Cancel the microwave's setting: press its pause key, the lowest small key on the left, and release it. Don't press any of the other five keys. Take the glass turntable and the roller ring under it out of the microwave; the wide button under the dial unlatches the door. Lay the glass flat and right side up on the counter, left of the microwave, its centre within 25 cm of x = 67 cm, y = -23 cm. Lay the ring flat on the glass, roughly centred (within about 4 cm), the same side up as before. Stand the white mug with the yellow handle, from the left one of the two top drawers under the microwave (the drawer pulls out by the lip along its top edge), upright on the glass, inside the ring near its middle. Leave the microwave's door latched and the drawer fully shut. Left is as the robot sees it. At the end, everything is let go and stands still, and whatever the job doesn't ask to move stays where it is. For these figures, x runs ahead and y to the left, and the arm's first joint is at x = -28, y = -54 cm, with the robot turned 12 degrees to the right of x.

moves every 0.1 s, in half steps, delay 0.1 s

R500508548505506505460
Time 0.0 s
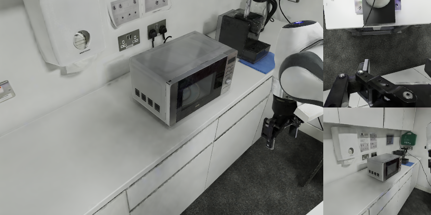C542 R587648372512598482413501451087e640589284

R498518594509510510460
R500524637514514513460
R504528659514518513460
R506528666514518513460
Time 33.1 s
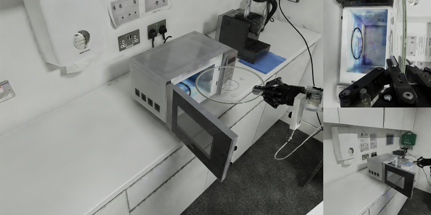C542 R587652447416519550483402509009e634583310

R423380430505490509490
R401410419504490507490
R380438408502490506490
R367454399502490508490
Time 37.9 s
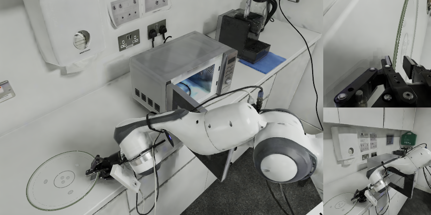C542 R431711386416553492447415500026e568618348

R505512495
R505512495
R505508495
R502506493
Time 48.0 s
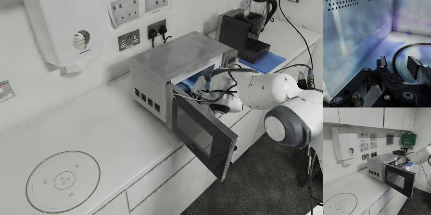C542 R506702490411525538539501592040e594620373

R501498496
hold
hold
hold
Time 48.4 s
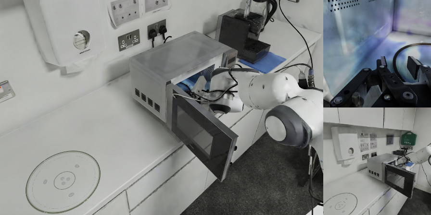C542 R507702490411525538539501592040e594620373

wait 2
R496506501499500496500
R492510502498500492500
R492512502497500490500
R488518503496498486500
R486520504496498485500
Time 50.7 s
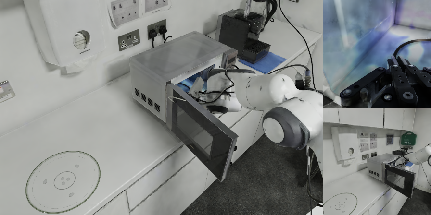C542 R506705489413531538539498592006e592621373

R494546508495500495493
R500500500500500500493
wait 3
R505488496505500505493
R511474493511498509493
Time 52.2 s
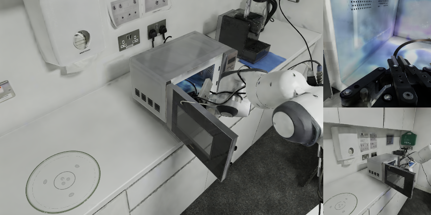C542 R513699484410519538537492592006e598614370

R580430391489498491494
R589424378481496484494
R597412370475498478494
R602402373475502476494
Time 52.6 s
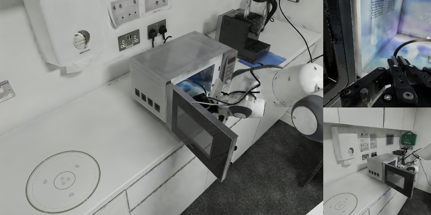C542 R523693472411526537537495593006e604602360

R601390377479508477494
R598384380482512478494
R587376392487512483494
R572370400490512486494
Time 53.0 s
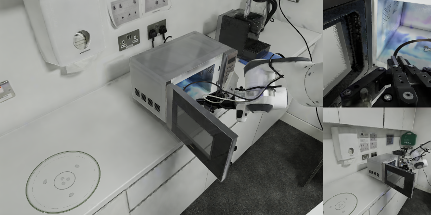C542 R537679458416539537540499592006e613589340

R546358419495508495494
R524350435499504502494
R499346451500500508494
R483348461503496510494
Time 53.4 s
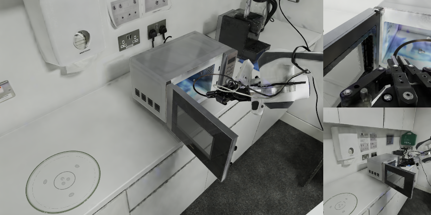C542 R544659448418542539543499590006e621583320

R459368457503490510494
R439386450501482510494
R413416439499472511494
R394440431498464507494
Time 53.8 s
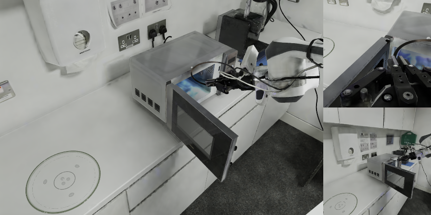C542 R539642441414536536539499592006e624583311

R378462423497456505494
R368476420497454503494
R365482421497452503494
R361486424498452501494
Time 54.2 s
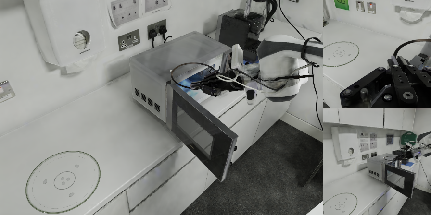C542 R522637427407533517518500598006e624583311

R362488428498450501494
R360488428501450502494
R361490430501450502494
R361490430502448501494
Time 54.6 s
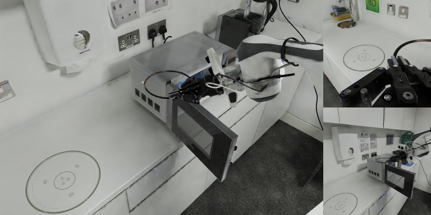C542 R503637413405532494494502600006e619583317

R361496432502450501494
R362502434502454501494
R363514440502458501494
R366524441502462501494
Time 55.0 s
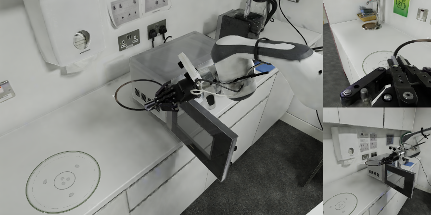C542 R484638399409531473472502596006e612585325

R369538444504468501494
R370548448504474501494
R373564454504480499494
R375574459504486499494
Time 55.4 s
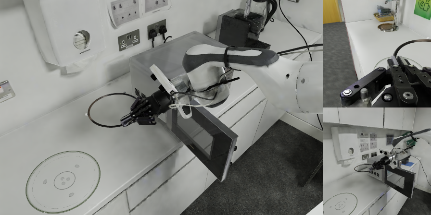C542 R466645388414530459458502591006e602589333

R376584463504492499494
R377590465504496501494
R375592466
R373590466503500503494
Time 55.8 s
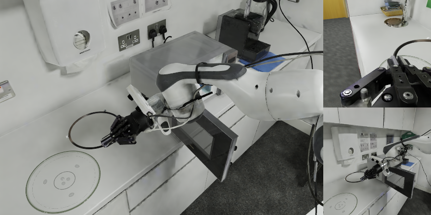C542 R451659379417533455453502588006e592595339

R371588467
R369588469501502504494
R367588470
R367588470501504504494
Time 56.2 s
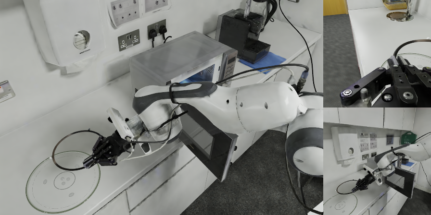C542 R435675370418535454452502588006e580604343

R380592477501504504494
R392596484501504504494
R421596501500504506494
R445596513500504508494
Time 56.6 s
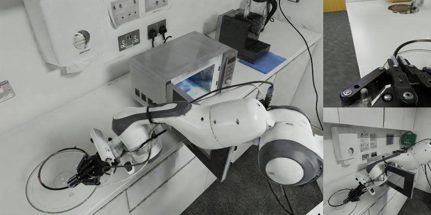C542 R422691363419536454452502587006e569615345

R463580523500504508494
R471566524500506506494
R473544522500506506494
R476530517500504506494
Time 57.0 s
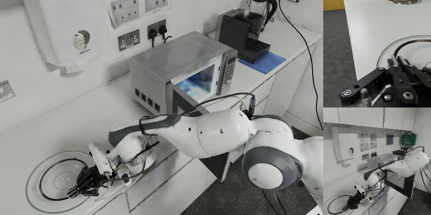C542 R419706363419536454452502588006e563624348

R477520515500504506494
R477516515500504506494
R479508514500504506494
R481504513499504504494
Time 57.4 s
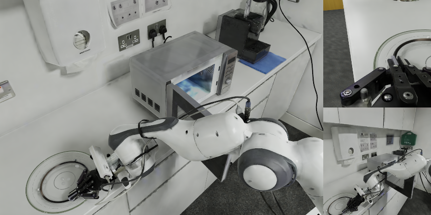C542 R419710363418535455452501588006e562627349

R483500513
R485496512
R485496512
R485496512
R487496512
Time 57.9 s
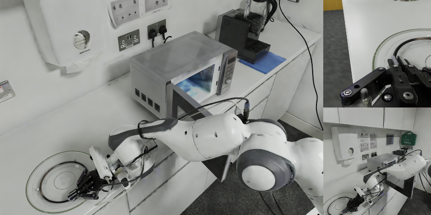C542 R418711364418535455452501588006e562628349

R490496509
R493496506
R497498503
hold
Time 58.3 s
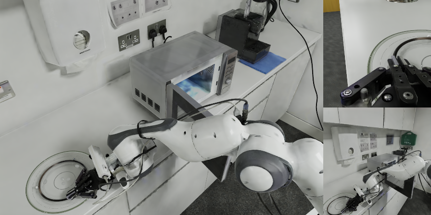C542 R416711365417534456453501589006e561630350

hold
hold
hold
R502500499502500499516
R502500499502500499516
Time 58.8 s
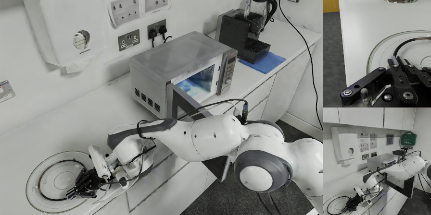C542 R416711365417533456454501589006e561630350

R504500499500500500515
R504498499500500500507
R504500499
hold
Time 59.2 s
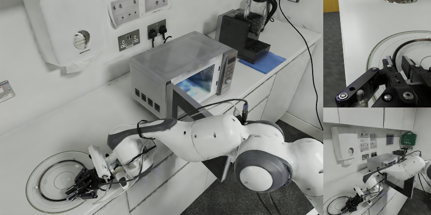C542 R416711365416533456454500589022e561629350

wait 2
R503500497
R503500497
R503500497
R509470494
R514440490
R543422497507496494500
R571416503511494489500
R611426513519490478500
R643438521523486471500
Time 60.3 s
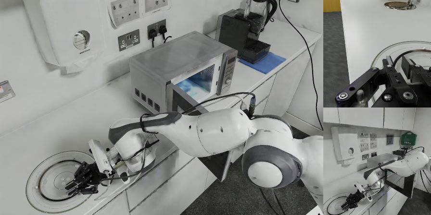C542 R419701366417534457453496588022e565622348

R662446524526484466500
R672448524526484466500
R676450521526482466500
R676450516526482466500
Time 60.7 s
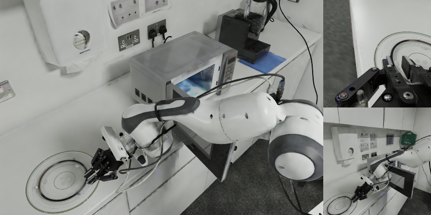C542 R438693372424550458447489584022e576607344

R675450517525482464500
R673450517525484464500
R669448518524486467478
R667448519524486467478
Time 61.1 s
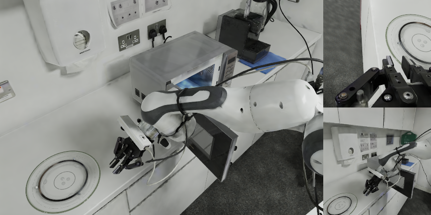C542 R460686377436566461438485577020e589595337

R667448521526486466481
R665448521526486466490
R664446524527486468500
R664446524527488468500
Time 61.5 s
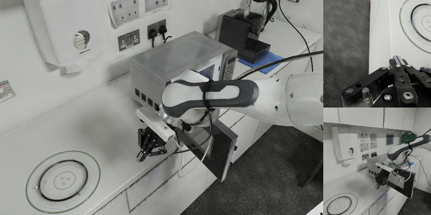C542 R482679381449579467429483569000e601588329

R663446528528488467500
R663446528528490467500
R661446529529490469500
R660446531529490469500
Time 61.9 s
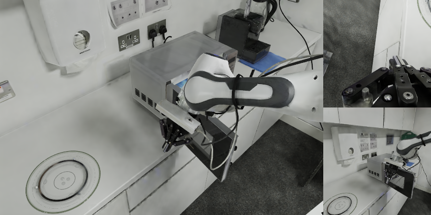C542 R504671386462589476422483560000e613584321

R660446533529490469500
R661444535531490469500
R616458524523492477500
R574472513514496484500
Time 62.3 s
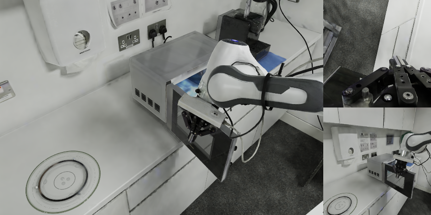C542 R525664391475596487416485553000e622583313

R539488508508498490500
R523496508504498493500
R518498512502500493500
R516496512504500493500
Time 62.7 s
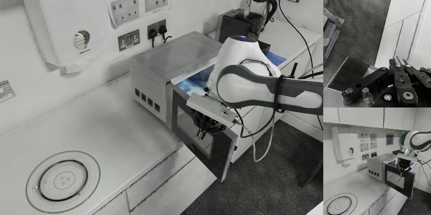C542 R531662391478597490415486551000e626583309

R513494511503500495500
R506492509
R504492505
R499492502
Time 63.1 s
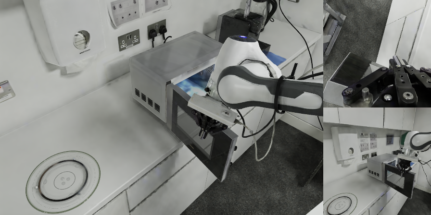C542 R533663392480598492415487551000e626583309

R496494501
R496496499
hold
hold
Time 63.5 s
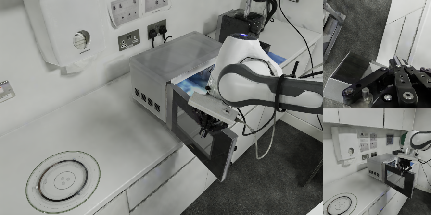C542 R533662393480598492415487551000e626583309

hold
hold
hold
hold
R519504509500506500500
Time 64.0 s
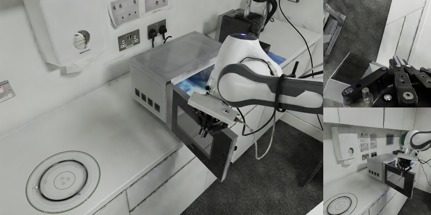C542 R533662392480598492415487551000e626583309

R541506520498510501500
R556506530499514502500
R567506532499514502500
R576506537499516504500
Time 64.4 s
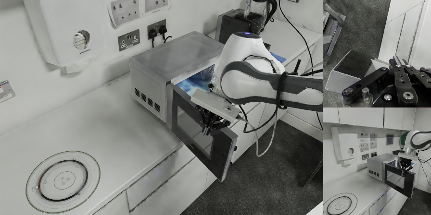C542 R536662396480598492417488555000e626583309

R583504540502518506500
R596504557502522508500
R604504571502524508500
R606504592503528510500
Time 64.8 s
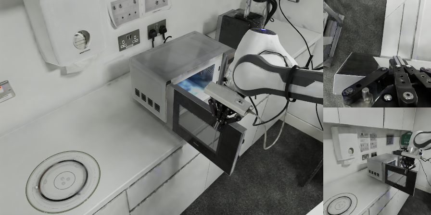C542 R548662403477597493424487564000e628583308

R604506607505528511500
R593506622505530511500
R582508633505530511500
R565508646508526512500
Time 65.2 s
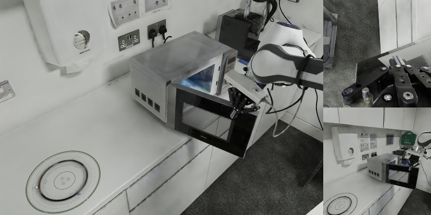C542 R564661418473596498437485576000e629583310

R549506659508524514500
R531506668516514521500
R520506675523504525500
R507506678532496527500
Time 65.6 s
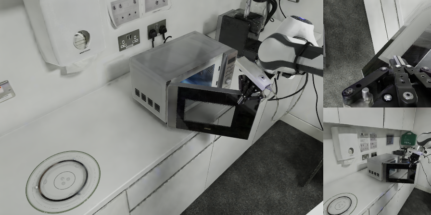C542 R573661438468595506448478583000e626583319

R499506680540490524500
R487506680547488520500
R478506678550488517500
R469506668553490513500
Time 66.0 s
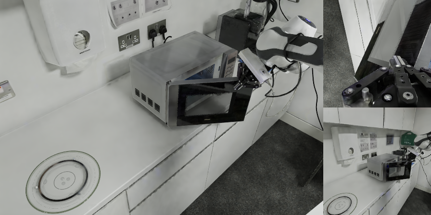C542 R573662461457588521450457575000e620585331

R464506659552492507500
R464506634546494502500
R464504613542496501500
R469502591535498499500
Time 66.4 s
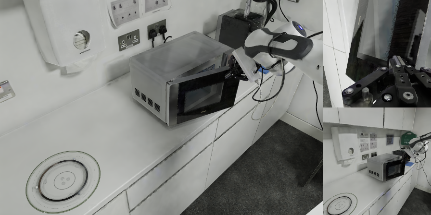C542 R568662481453579539449440561000e614589341

R475502577531498498500
R483502560523500500500
R487502551516500500500
R491502544515500500500
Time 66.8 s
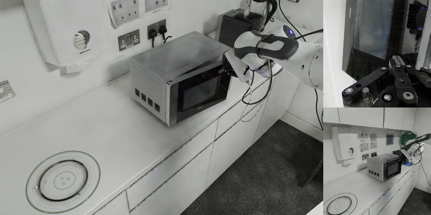C542 R563662490453575547447434553000e610592346

R493502541513500501500
R492502539513502501500
R492504539513502501500
R490506538513502501500
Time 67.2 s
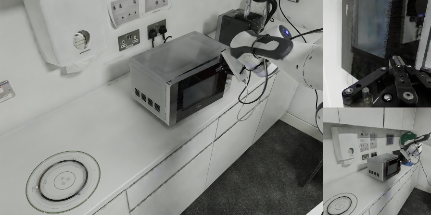C542 R561662493454574549447433551000e609593348

R488504541513502501500
R483504546513502501500
R481504551515502500500
R480504549515502500500
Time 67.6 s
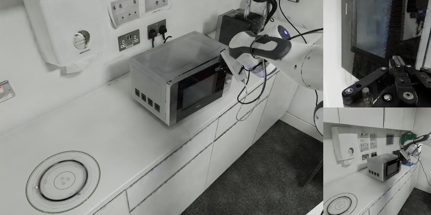C542 R560662494454573550446432550000e608594349

R483504546513502501500
R485504543513502501500
R486504541513502501500
R488504539511502501500
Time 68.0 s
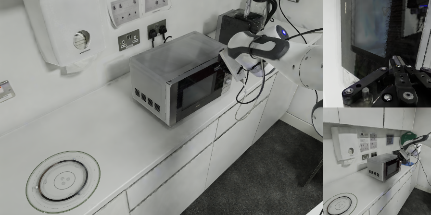C542 R559662495454573550446432550000e607594350

R490504538511502501500
R491504536511502501500
R490502534511502501500
R492502533511502501500
